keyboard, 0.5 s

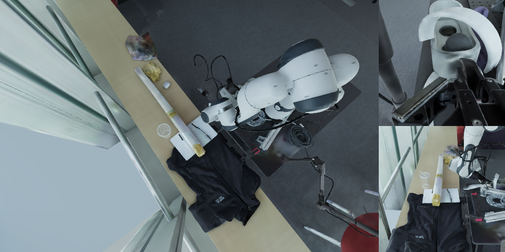R 324 944 466, 70 45 55, 62 0 -79, 17. Camera 1102, 0 96 28, 100 0 0

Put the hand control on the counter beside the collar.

> a17 r20 w2 i6 j5 x17
